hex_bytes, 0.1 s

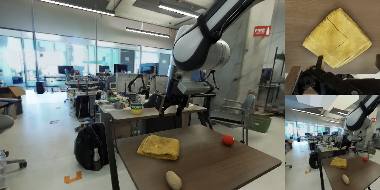R 120 188 551, -10 98 19, -88 0 -48, 89. Camera 361, 1 17 98, 100 -4 0

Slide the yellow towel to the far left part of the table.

7FB8027FF800800800014
